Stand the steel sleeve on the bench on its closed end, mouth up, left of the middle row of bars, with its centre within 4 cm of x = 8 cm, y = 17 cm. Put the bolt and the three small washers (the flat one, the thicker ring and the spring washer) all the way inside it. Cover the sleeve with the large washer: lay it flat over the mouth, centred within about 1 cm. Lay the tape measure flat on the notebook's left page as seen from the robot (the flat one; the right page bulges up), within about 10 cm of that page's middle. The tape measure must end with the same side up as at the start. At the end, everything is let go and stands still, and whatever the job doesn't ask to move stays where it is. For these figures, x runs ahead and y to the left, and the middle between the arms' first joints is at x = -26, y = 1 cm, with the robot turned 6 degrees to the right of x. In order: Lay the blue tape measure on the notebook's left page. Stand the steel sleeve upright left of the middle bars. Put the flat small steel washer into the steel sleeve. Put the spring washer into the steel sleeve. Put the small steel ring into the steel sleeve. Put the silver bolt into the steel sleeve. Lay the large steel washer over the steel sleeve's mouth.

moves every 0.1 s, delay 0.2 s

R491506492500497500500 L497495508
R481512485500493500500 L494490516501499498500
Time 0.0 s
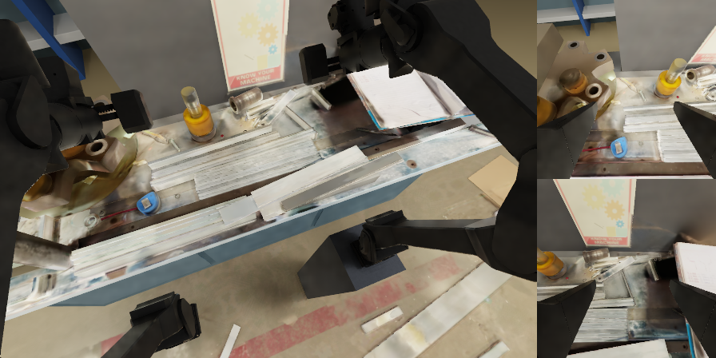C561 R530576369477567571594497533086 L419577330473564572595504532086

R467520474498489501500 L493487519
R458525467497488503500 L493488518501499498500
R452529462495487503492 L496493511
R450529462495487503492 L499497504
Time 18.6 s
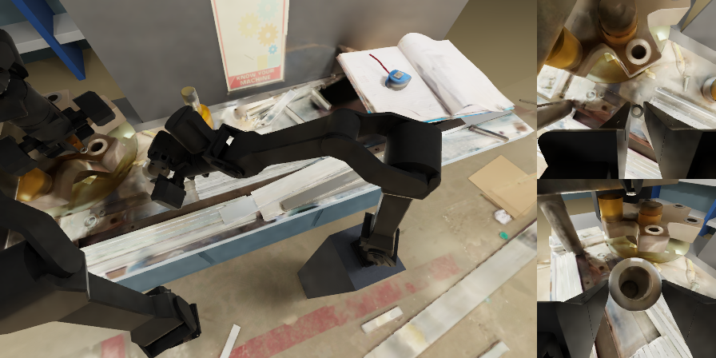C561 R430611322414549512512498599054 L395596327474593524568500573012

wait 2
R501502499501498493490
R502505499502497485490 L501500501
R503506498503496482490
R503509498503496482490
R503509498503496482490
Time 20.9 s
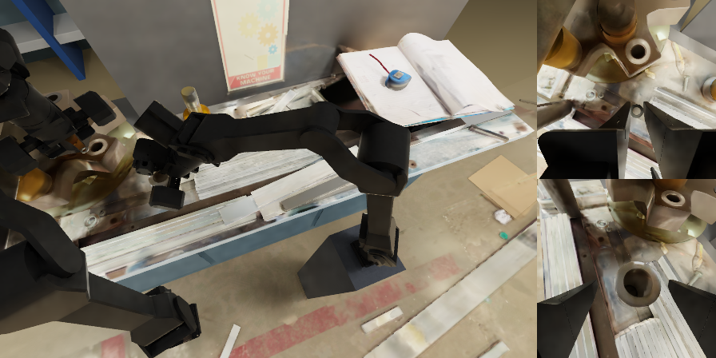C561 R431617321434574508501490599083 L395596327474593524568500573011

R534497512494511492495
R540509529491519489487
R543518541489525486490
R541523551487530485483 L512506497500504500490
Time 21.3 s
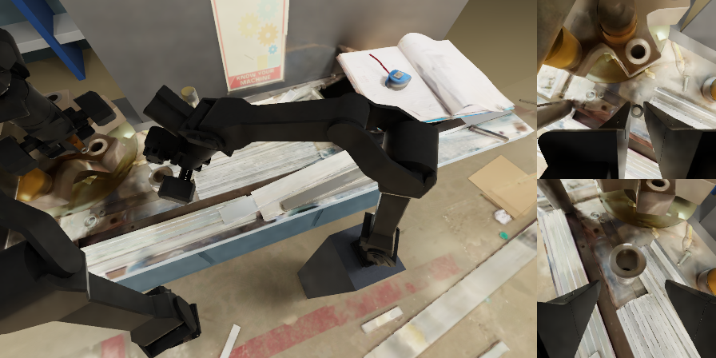C561 R443613326442580512515496599071 L395596327474593524568500573011

R538523554487531485493 L524513495501509500490
R535524557487531485482 L543522492501518501490
R534524556487532486494 L555526490502524501490
R533524557488531487482 L561528489500528501490
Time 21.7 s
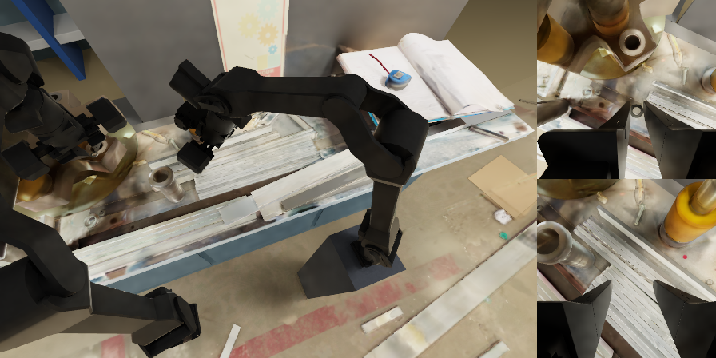C561 R459620348465592518555505583048 L404601325476593528576501565011

R531524556489530488494 L560528489499529500490
R528526554490527489493 L545524493498522500490
R526528551492524490505 L529521497499514500490
R519527535494516493500 L513511500500506500490
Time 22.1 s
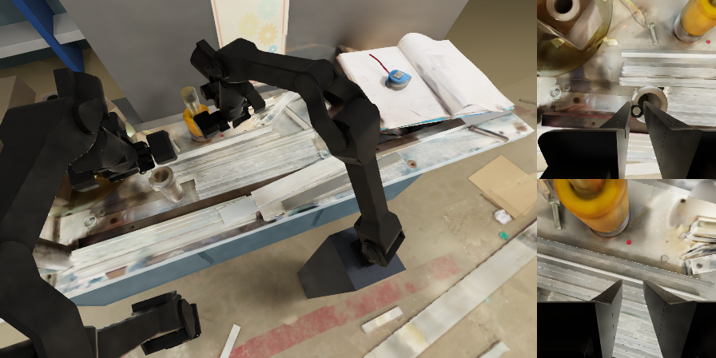C561 R471628372486598516585503553031 L428612321488593534595501532011

R512526521496509496500 L504504500
R505517507497504498500
R503510501498502498500
R502506497
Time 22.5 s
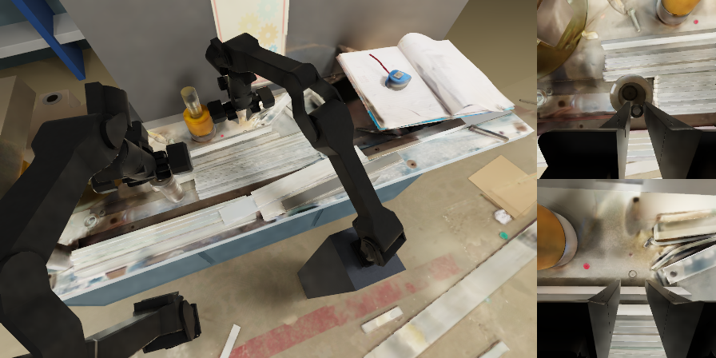C561 R477636383494599513592500539028 L431615321489593534596501528011

R502505497
R503506497
R502506498
R502504498
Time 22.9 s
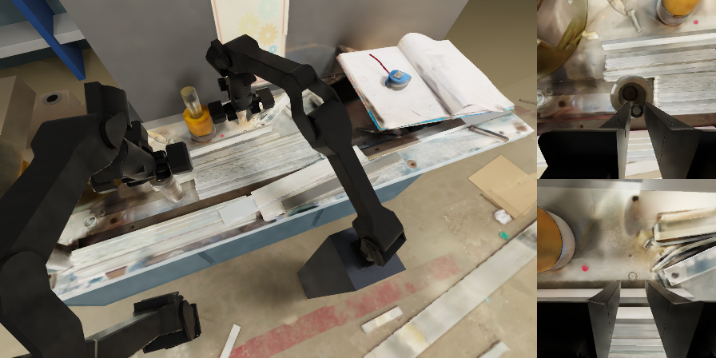C561 R476637382494599513592500538028 L431614321489593535596501528011

R501502499
hold
hold
hold
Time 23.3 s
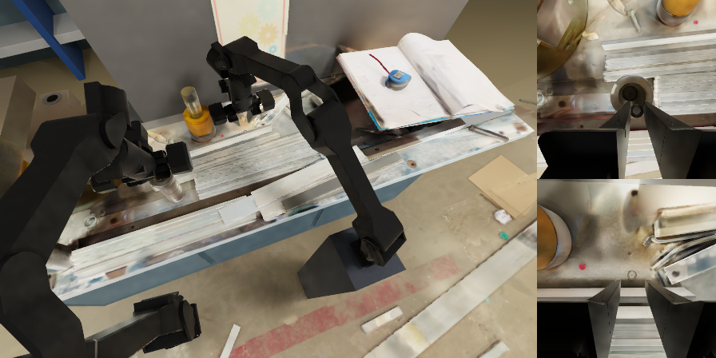C561 R477637382495599512592500538028 L431614321489593535596501528011

hold
R500509501 L497506505
R501518502 L494511510
R501521503500500500494 L494513509
R500518503500500500494 L496511506
R499511502 L499507503500500500514
R500508501 L500503501500500500513
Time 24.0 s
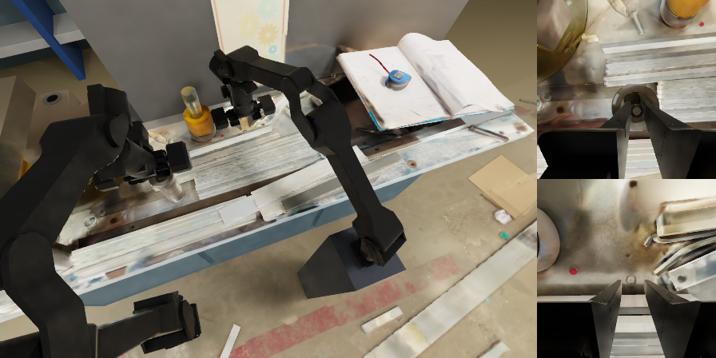C561 R477644383495599512593500538019 L429618324489593535596501528011

R500505500 L501488498499497499512
R500506499 L500476495498494498500
R500504500500499500495 L503463490497490496500
R500501500500499500495 L505457485496488496500
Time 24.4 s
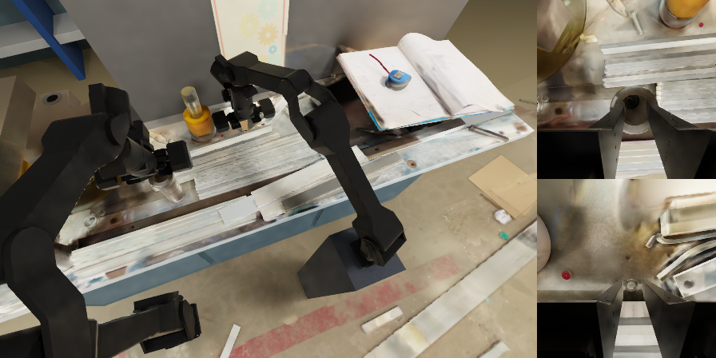C561 R477647383496599512593500538022 L429615324489594533595500531024

R500500500500500500493 L506468480497487496500
L506484477497488497500
R500499500500500500484 L501510473495484496507
R500499500500500500486 L496527471494478495507
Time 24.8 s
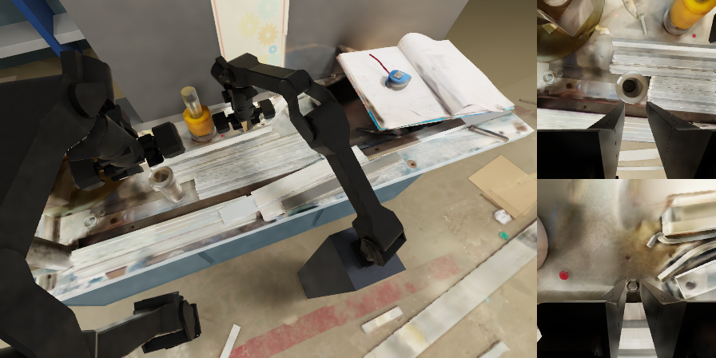C561 R477647383496599512592500538014 L431603317489596527588497546024

R499488498500499500490 L485542474493469495507
R499475496500499500490 L477547478493463495500
R489461488503496502490 L469545485495459496500
R480453479505492503490 L465541490496459497500
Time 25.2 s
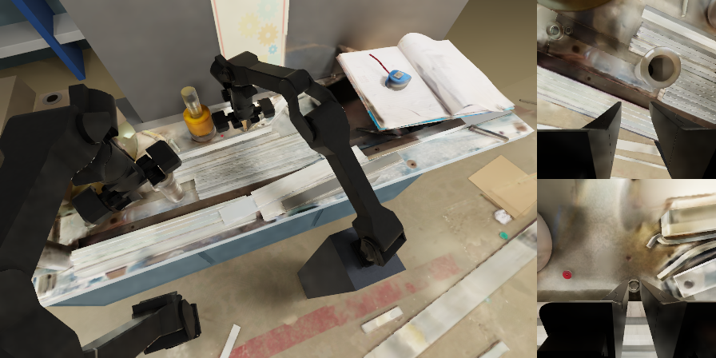C561 R477643382496599512592500539010 L426617306488598514563497577031

R468457468508488505490 L458533496498459498500
R463462461509485506490 L454529499498458499500
R460472455511484507490 L447523505499459500500
R459477452511483507490 L442519508500459501500
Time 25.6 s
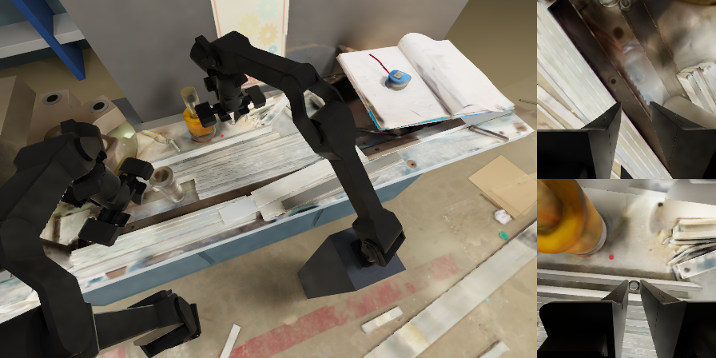C561 R465626371487597520585501552010 L409631303487599502511499599031

R462481449511483508490 L441511511500465501500
R463483446510483508490 L444507512500470500500
R465486445509484508490 L459505511500481500500
R465486444508484508490 L472506507500490500500
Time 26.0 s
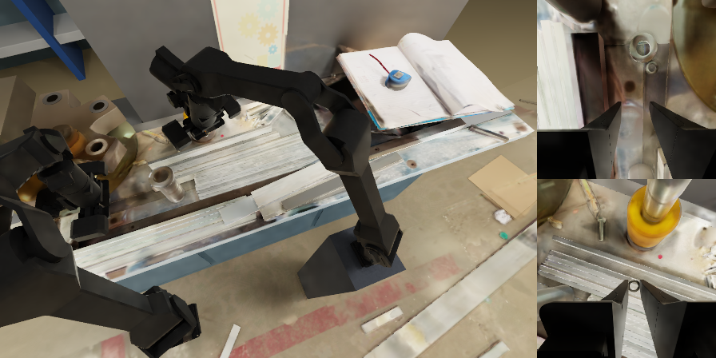C561 R448617351470591529570500571010 L386637306486599495461500592031

R469490445506484507490 L488503504500497500500
R472492447505485506490 L496501501
R480497462503490504490
R486503474501494502490
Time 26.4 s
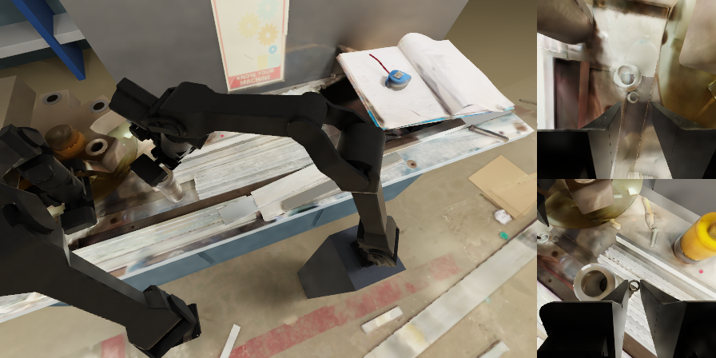C561 R435613329455585528553499585010 L379638308487599494453500588031

R494503490
R498502497
hold
hold
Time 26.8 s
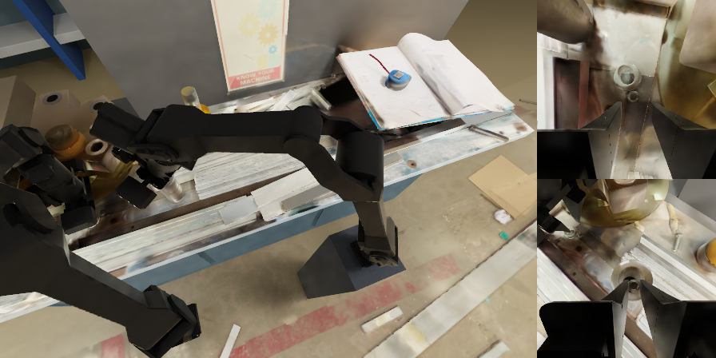C561 R431614323452584527548499588010 L379638308487599494453500588031

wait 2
R496506501 L499509499
R492511503 L498518498
R492512504 L499521498499500500495
R495510502 L499518498499500500495
R497504501500500500514 L499513497
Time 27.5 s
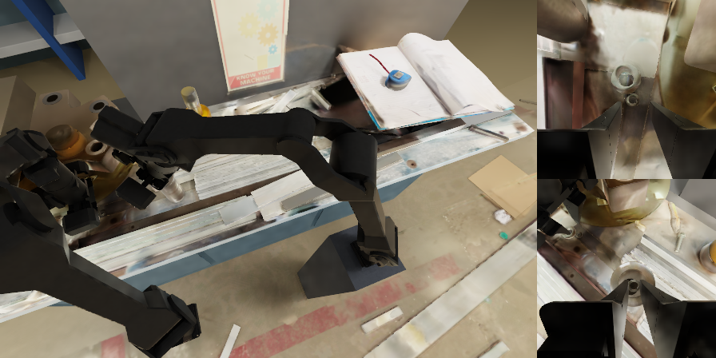C561 R429617323452584527548499588010 L379643308486599494454499589031

R500500500500500500513 L500500500500500500505
R500500500500500500512 L500500500
L500493497
L500494499
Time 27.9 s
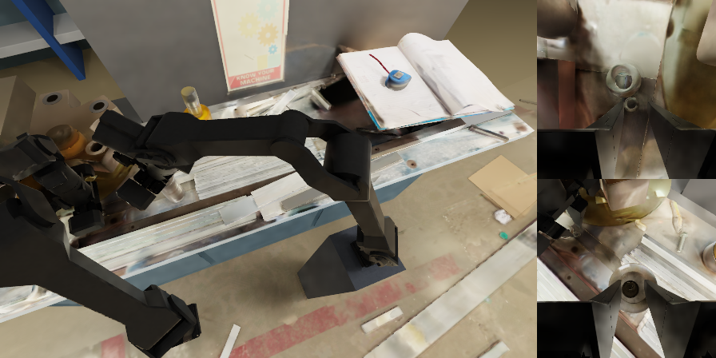C561 R429618324452584527548499588023 L379645308487599493454500589026

L499497500
hold
hold
R511495500 L504494498502501502500
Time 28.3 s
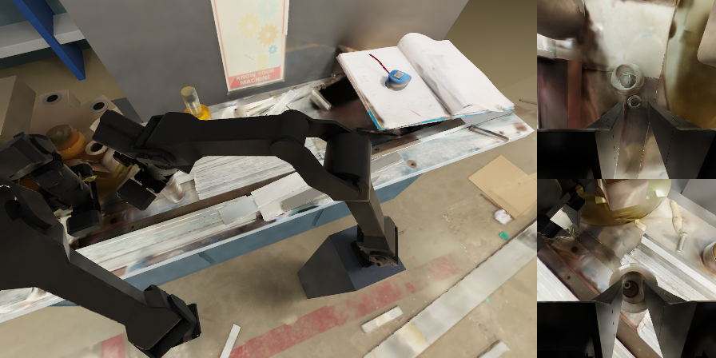C561 R429618324452584527548499588023 L379644308487599493454500589026

R521490500 L509489496504503504500
R542490501500500500514 L511491497505513507500
R557494503500499499514 L511496499505522509500
R566498503500499499527 L511499500503531512500
R568500503500499499518 L512500501502535514500
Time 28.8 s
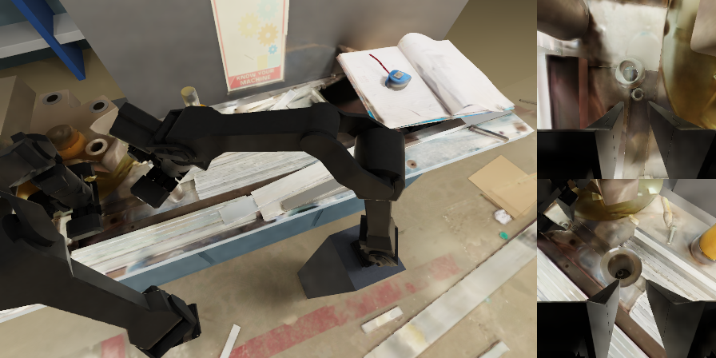C561 R444615324453584527548499588039 L383640307478598503469490595026

R569502504500500500529 L512501501499538514500
R569502504500501500517 L511502502497538514500
R566503504501503500519 L507501502495534513495
R564503504501505500507 L505501501494531512495
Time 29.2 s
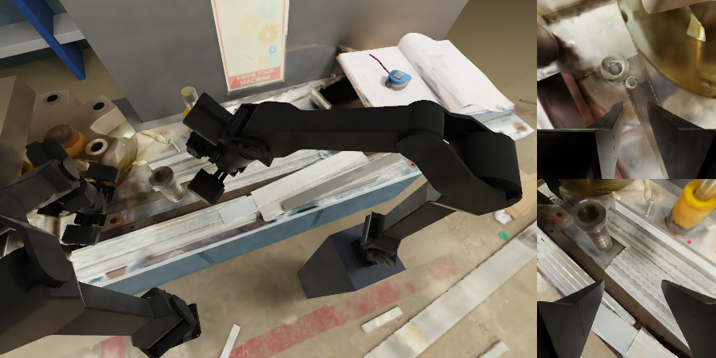C561 R471614325453584527548499588079 L387640308466592518521489597026

R550501503500506500505 L498497501491531511495
R536500502500505500500 L493495500488533512500
R517499501 L489493500485534511500
R506500500 L489493500483534510500
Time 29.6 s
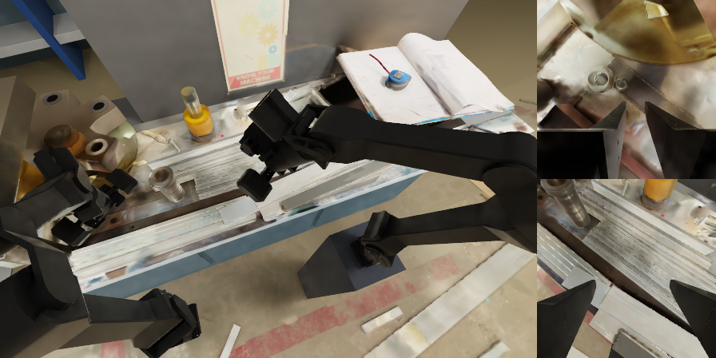C561 R492614326454584530554499584086 L387639309461589524562507578020

L489494499484530508500
L489494499486525506500
L488497499490514502500
L488499499493506500500
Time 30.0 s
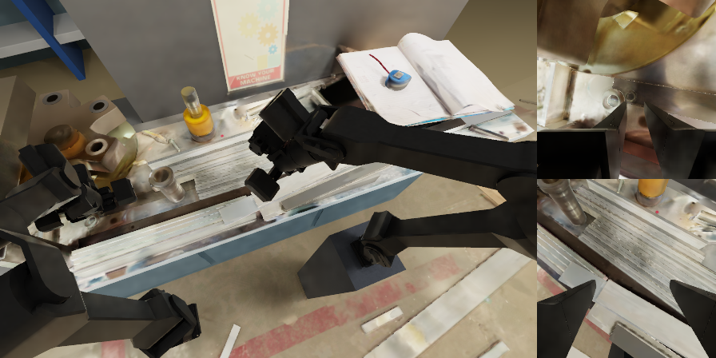C561 R493614327455584531555499584086 L383637309460589522586528542019

L493500499
hold
hold
hold
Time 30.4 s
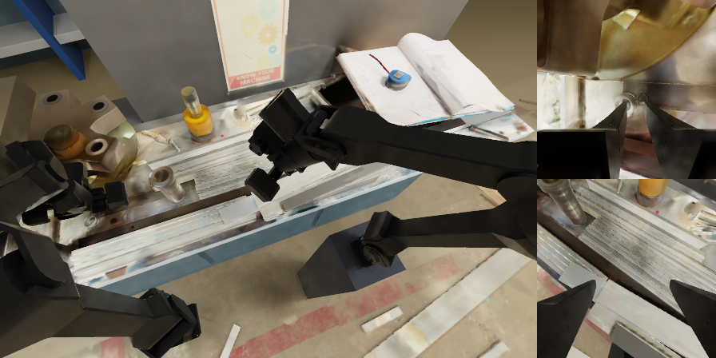C561 R493614327455584531555499584086 L380637309461590518588530536019

L501508503500500500481
L501515506500500500481
L499518504500500500494
L498518502
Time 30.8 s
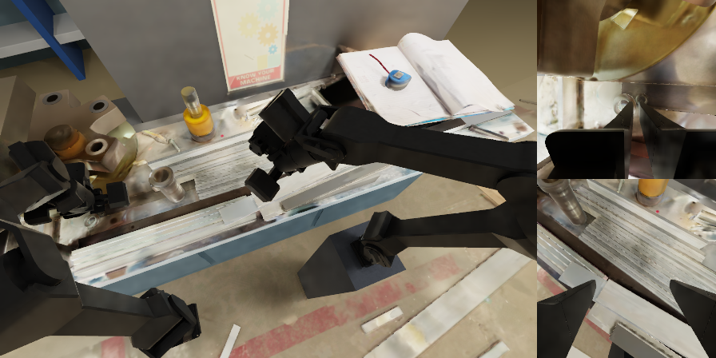C561 R493614327455584531555499584086 L380640310461590518588530536000

L497514501
L499509501
L499507500
L499507500
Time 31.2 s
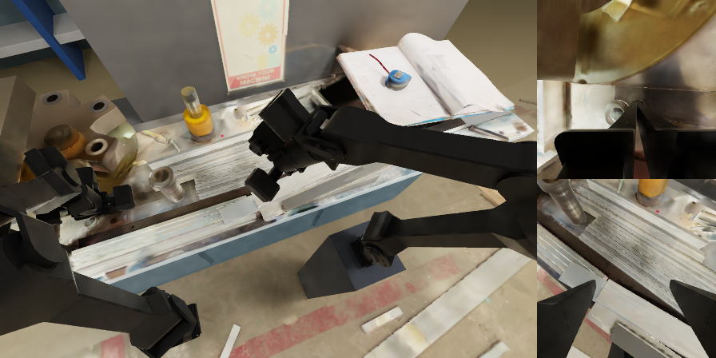C561 R493614327455584531555499584086 L379645310461590518588530536000

L502504501
L505501502
L508501503
L509501504
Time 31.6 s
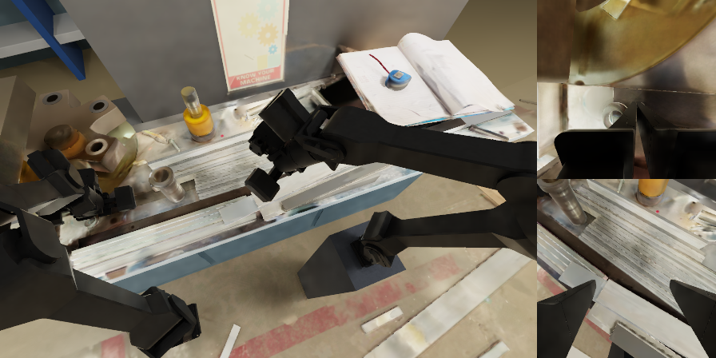C561 R493614327455584531555499584086 L380646311461590519588531536000

L510501504
L510501503
L509501502
L508501502
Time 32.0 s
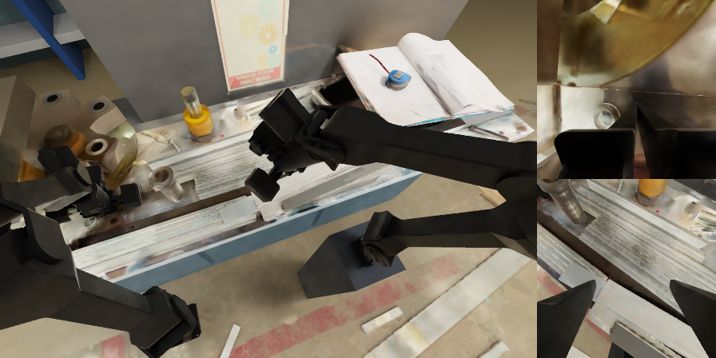C561 R493614327455584531555499584086 L383646313461590519588531536000

L505499501
L502497500
L503492499503496495500
L505488499507493491500
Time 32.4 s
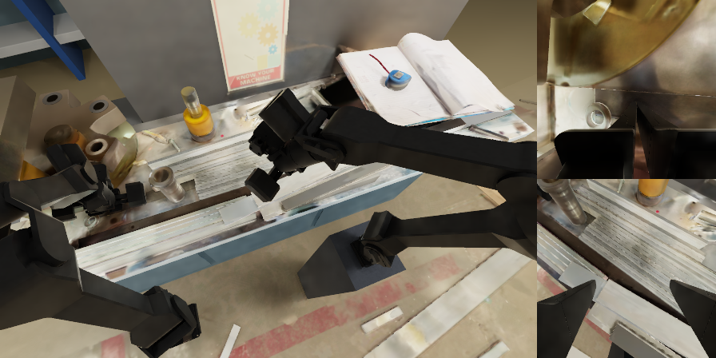C561 R493614327455584531555499584086 L385646313461590518588530536000

L504485499511487486527
L502484498513484484527
L499485498510486488527
L498489499507491492506
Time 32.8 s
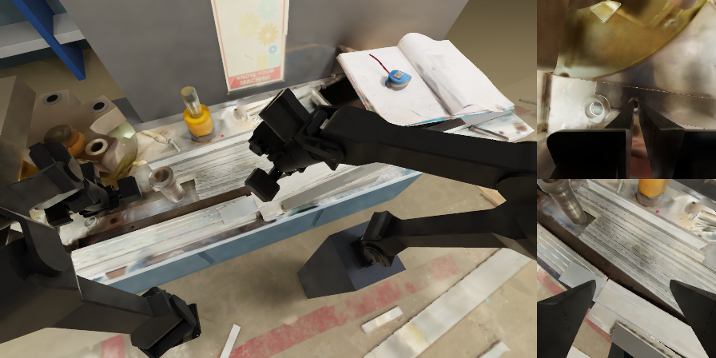C561 R493614327455584531555499584086 L386641313473593524584510553027

L498494500503497497500
L499497501
hold
hold
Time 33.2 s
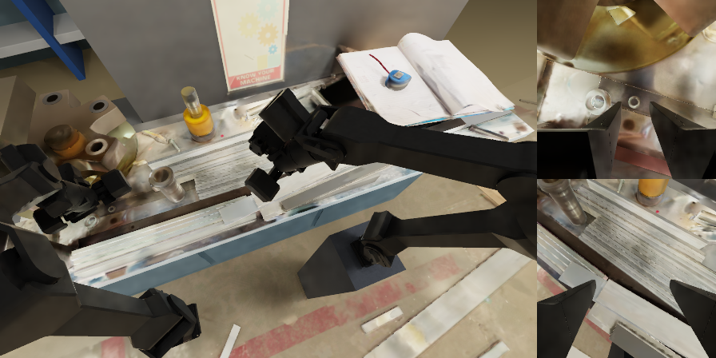C561 R493614327455584531555499584086 L386638312478593528580501560031

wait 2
L499508501
L498517501
L498518502500500500495
L498515503500500500495
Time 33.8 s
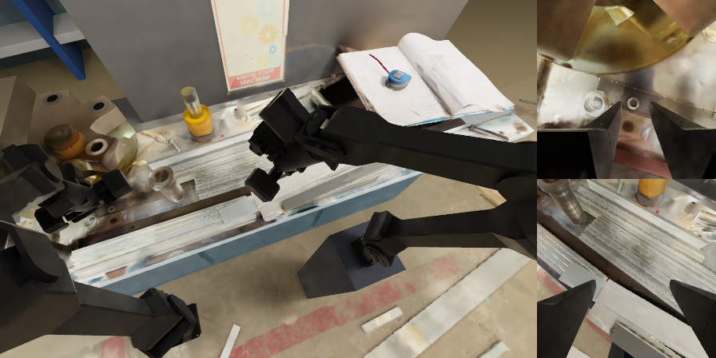C561 R493614327455584531555499584086 L385641313478593529580501559031

L498510502
L499508500500500500505
L500505500
L501506498
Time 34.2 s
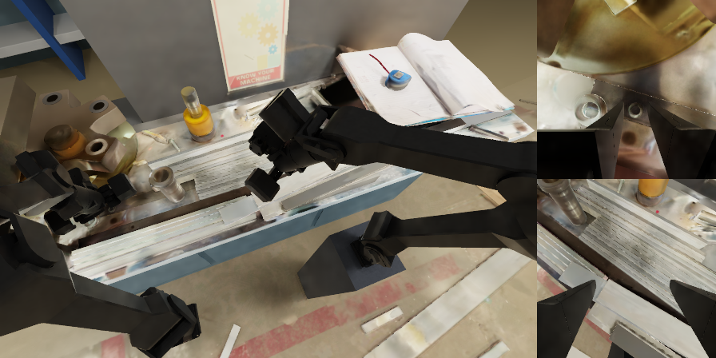C561 R493614327455584531555499584086 L385646314477593529580501559026

L501503499500500500495
L501501500500500500495
L501500500500500500493
hold
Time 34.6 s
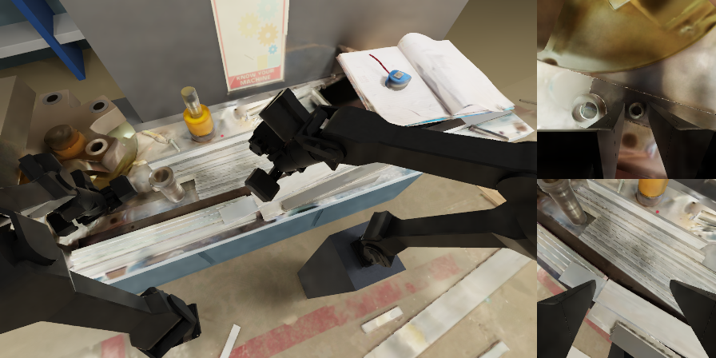C561 R493614327455584531555499584086 L385647313477593529580501560018

L500501499499500500480
L500500500500500500482
L503488501499500499486
L507477501498500498487
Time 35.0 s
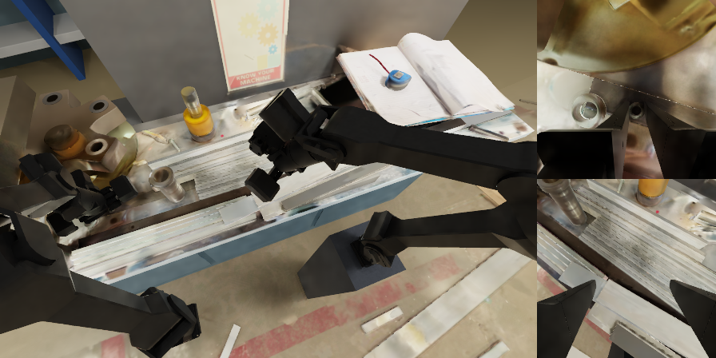C561 R493614327455584531555499584086 L385647313477593528580502560014

L516460506493499494487
L525451509488499491490
L538449511487500492490
L545454511489501495490
